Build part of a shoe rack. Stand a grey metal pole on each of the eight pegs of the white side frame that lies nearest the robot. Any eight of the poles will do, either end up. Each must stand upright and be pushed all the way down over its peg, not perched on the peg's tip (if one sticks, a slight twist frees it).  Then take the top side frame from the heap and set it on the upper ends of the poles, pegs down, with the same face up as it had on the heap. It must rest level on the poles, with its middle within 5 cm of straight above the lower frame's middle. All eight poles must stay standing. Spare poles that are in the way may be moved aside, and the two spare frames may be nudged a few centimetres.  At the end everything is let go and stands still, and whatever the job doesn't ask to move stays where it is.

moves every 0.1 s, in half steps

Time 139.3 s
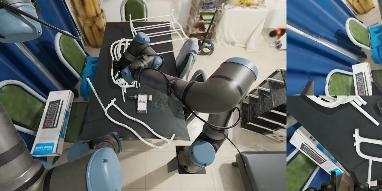C559 R451684397446583489569536438025 L394560367446565553578563502087

R511602674567476490500
R522604681569474484500
R532602681568476480500
R543600680567476475500
R552598677564478470500
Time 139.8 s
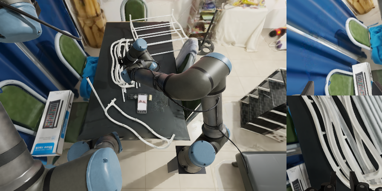C559 R457707438457587526584549477025 L394560367446565553578563502087

R561592667560478465500
R569586654556480462500
R575578640551482460500
R577572624546486461500
R575562609539488463500
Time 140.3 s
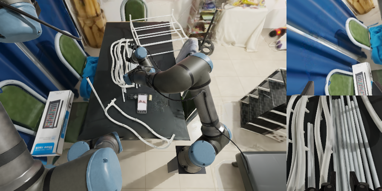C559 R473725470476579556597525506025 L394560367446565553578563502087

R572556591533490466500
R567546573528492468500
R557538556522496473500
R543528539516498480500
R526516524508498488500
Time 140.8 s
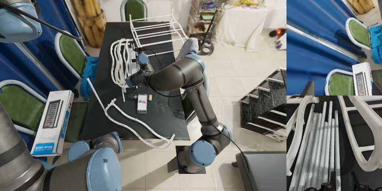C559 R485734484489571569599503514025 L394560367446565553578563502087

R512508510504498495500
R505502504
hold
hold
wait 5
R499512502
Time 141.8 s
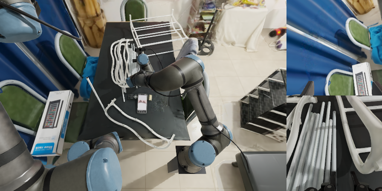C559 R486735485490571570599500514025 L394560367446565553578563502087

R499524502
R499526504
R498518501
R498506501
R500506500
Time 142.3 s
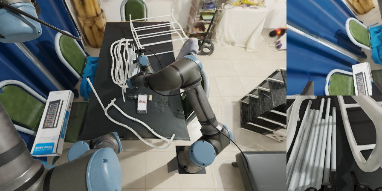C559 R486739486490570570599500514025 L394560367446565553578563502087

R502504494
R503504490
R507504483
R508504479
R509504476
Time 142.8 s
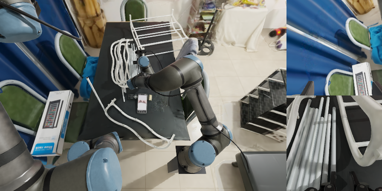C559 R487739483490570570599500514025 L394560367446565553578563502087

R507504475
R507504475
R509504476
R509504476
R509504476
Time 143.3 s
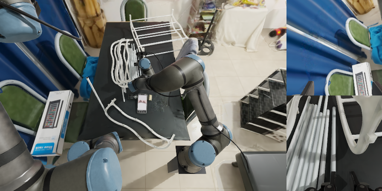C559 R489739478490570570599500514025 L394560367446565553578563502087

R507504477
R507504477
R504504485
R505504483
R507504483
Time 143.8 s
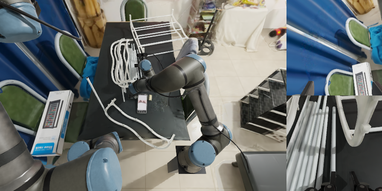C559 R491739475490570570599500514025 L394560367446565553578563502087

R507504483
R504504485
R504504485
R505504483
R503504488
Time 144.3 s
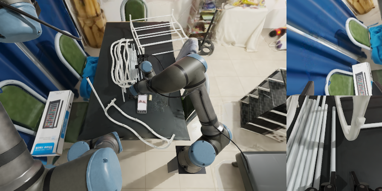C559 R492739472490570570599500514025 L394560367446565553578563502087

R502496492
R499490496
R491480502
R481470509
R483474510
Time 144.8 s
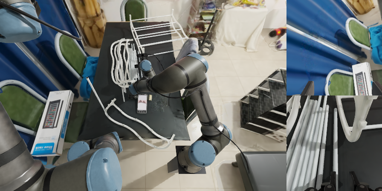C559 R491736472490571570599500514025 L394560367446565553578563502087

R492484506
R498492501
R498492501
R498492501
R498492501
R498494501
R500496500
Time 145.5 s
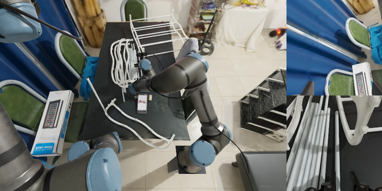C559 R490735472490571570599500514025 L394560367446565553578563502087

hold
hold
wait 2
R494510498
R486520498500502500500
R486520498
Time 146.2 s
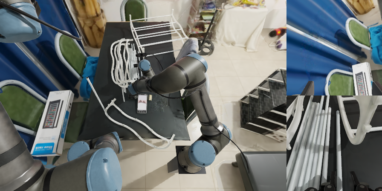C559 R489736472490570570599500514025 L394560367446565553578563502087

R492524498
R498528499
R500532500
R500526500
R500514500
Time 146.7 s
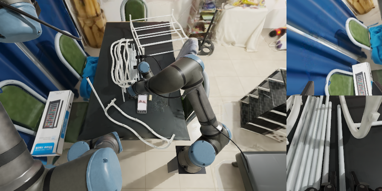C559 R488741472490570570599500514025 L394560367446565553578563502087

R500508500
R500506500498500499476
R500506500498500499476
R501506498498500499478
R503500497500500500492
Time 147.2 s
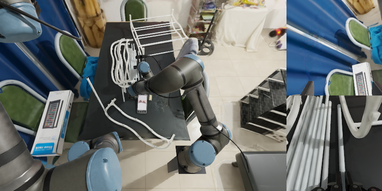C559 R488741472490571570599500513009 L394560367446565553578563502087

R502500499500500500492
R502500499500500500492
hold
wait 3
R493480488
R484460475496500499492
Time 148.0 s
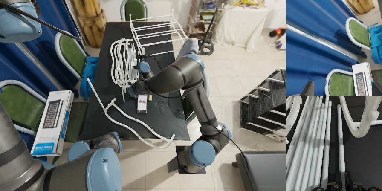C559 R488739471490571570599500513009 L394560367446565553578563502087

R482432453490500499492
R488420440484500498492
R498406425480500498492
R504400420476500497492
R511396418476500497492
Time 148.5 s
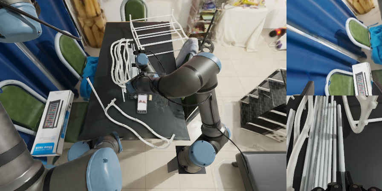C559 R487721456492581559599500513009 L394560367446565553578563502087

R510396420476500497492
R511398418478504498492
R510398420476508497492
R510398420478516498492
R510396422477520500492
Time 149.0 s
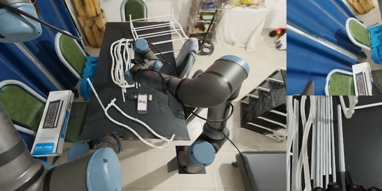C559 R490698437498590543600500507009 L394560367446565553578563502087

R509396417477528500492
R511394418475532501492
R511396418477534502492
R510398420476532504492
R508398419478528504492
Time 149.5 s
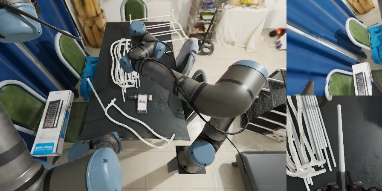C559 R492678421505596526599499484009 L394560367446565553578563502087

R510396420477526506492
R511396418477520506492
R511398418477514508492
R505436447486506506492
R502472478495502503492
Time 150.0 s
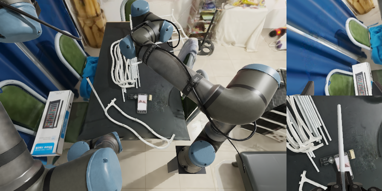C559 R494656403503600508596500470009 L394560367446565553578563502087

hold
hold
hold
hold
R491504495497502503492
R471522484492510512492
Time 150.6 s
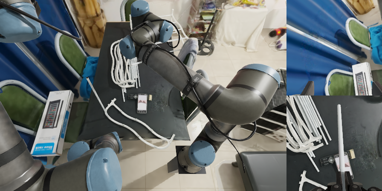C559 R493656403502600508595501469009 L394560367446565553578563502087

R441548465485522523492
R416572445476532533492
R398578426466538538492
R391578409459542542492
R394574397451542540492
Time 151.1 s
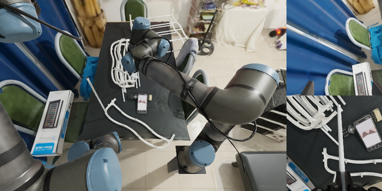C559 R473672388474596488581515443009 L394560367446565553578563502087

R402562389447540539492
R419544390445536534492
R437530393446530530492
R456516406452522524492
R471510425462514516492
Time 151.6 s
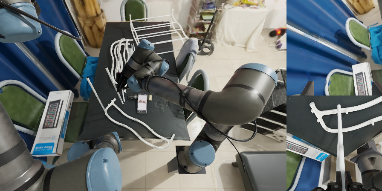C559 R457680364446575462561504421009 L394560367446565553578563502087

R486506454476508510492
R495504480489504503492
R500502494
hold
hold
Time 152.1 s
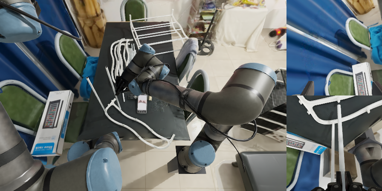C559 R456680360443571458559500419009 L394560367446565553578563502087

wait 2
R503506503
R508510508
R509510507
R503508503
R499510498
R495512496
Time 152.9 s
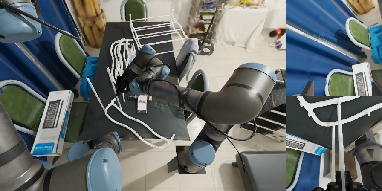C559 R456682361443571458559500419009 L394560367446565553578563502087

R495514495
R497512497
R498510499
R500510500
R502512501
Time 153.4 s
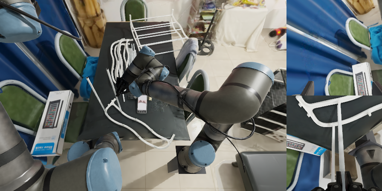C559 R456684360443571458559500419009 L394560367446565553578563502087

R502512501
R501512502
R501508502
R501508502
R502508501
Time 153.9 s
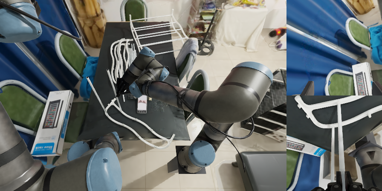C559 R456685360443571458559500419009 L394560367446565553578563502087

R502508501
R502508501
R500508500
R500508500
R500508500
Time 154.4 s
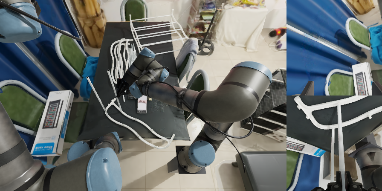C559 R456687361443571458559500419009 L394560367446565553578563502087

R500508500
R500508500
R500508500
R502510501
R502512501
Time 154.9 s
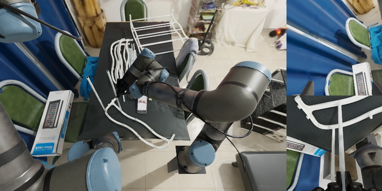C559 R456687361443571458559500419009 L394560367446565553578563502087

R500500500
R500500500500500500492
hold
hold
hold
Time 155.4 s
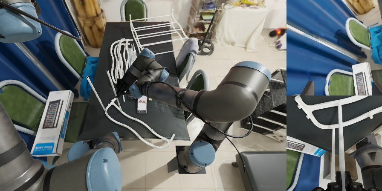C559 R456687361442570459559500419009 L394560367446565553578563502087

hold
R500500500500500500516
R500500500500500500516
R500500500500500500516
R500500500500500500505
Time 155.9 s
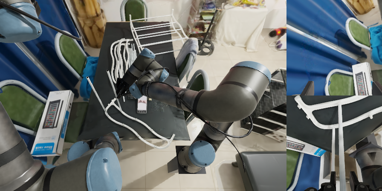C559 R456687361442570458559500419025 L394560367446565553578563502087

hold
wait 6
R519478514
R537456525
R548436536
R547436534
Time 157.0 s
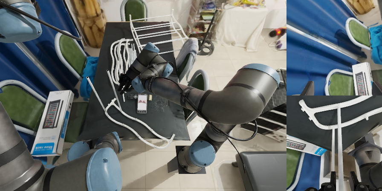C559 R462680365443571458559500419025 L394560367446565553578563502087

R529458523
R512480510
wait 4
R498504506502498501500
R498518522512496501500
R494538550525492501500
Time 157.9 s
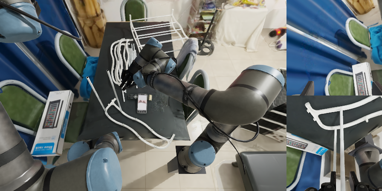C559 R464678369443572461560504420025 L394560367446565553578563502087

R492560581537488500500
R490576607548482499500
R493588629559478496500
R494596648566476494500
R499604666572474489500
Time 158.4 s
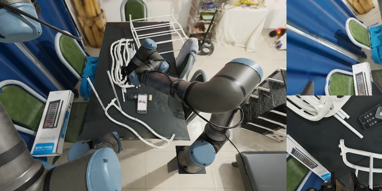C559 R462694393448584483570530436025 L394560367446565553578563502087

R505606680573472485500
R514602687576470480500
R521598689575470476500
R531592683573470469500
R539584677570474464500
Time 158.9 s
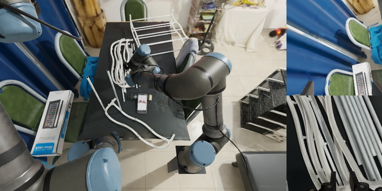C559 R466718438464589528589542483025 L394560367446565553578563502087

R547574663565476462500
R552566648559480461500
R557556630551484460500
R556548609544488461500
R554538588536492467500
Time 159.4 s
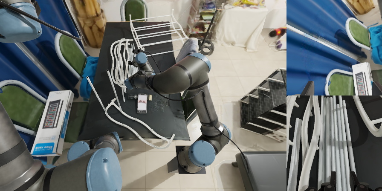C559 R478731469483577561599515509025 L394560367446565553578563502087

R546532567529494471500
R536522548521496479500
R523514529513498485500
R513508512506500493500
R503504503
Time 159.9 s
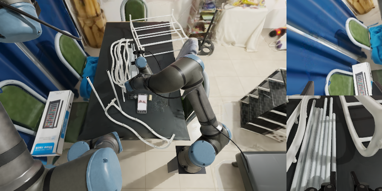C559 R484734478491571570599500512025 L394560367446565553578563502087

hold
hold
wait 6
R501512502
R501522502
R499520502
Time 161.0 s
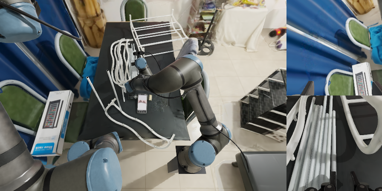C559 R484737477491571570599500512025 L394560367446565553578563502087

R499514502
R499510502
R501508502
R502506501
R511506499
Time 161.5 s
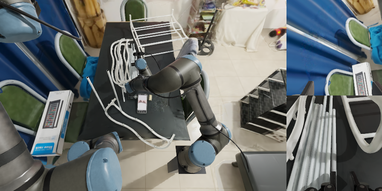C559 R484739478491570571599500512025 L394560367446565553578563502087

R516506500
R523506500
R523506500
R521504500
R500500500
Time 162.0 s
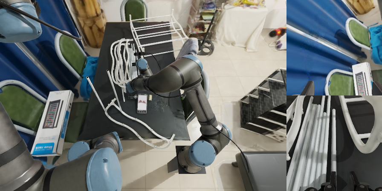C559 R486738478491570571599500512025 L394560367446565553578563502087

R500500500
R490498499
R496498501
hold
hold
R500484500
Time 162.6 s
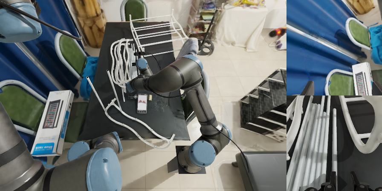C559 R486738478491571570599500512025 L394560367446565553578563502087

R500470500
R500470500
R500484500
R500496500
hold
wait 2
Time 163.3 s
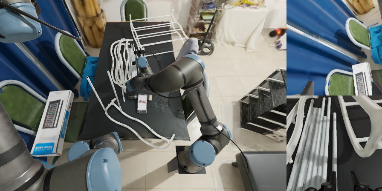C559 R486735478491571570599500512025 L394560367446565553578563502087

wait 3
R502508501
R501518502
R503524503
R504522501
R502516501
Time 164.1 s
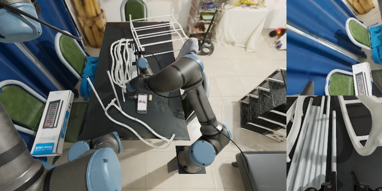C559 R486737479491570570599500512025 L394560367446565553578563502087

R500518500
R502518501
R500510500
R506506500
R512506501
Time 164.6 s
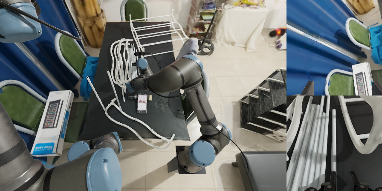C559 R486738479491570571599500512025 L394560367446565553578563502087

R516504502
R515504500
R509498498
R504490499
R492482500
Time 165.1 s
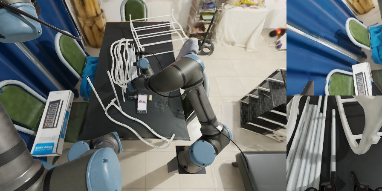C559 R488738479491571570599500512025 L394560367446565553578563502087

R484474500
R484482500
R494490500
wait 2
R492510500
R486520498
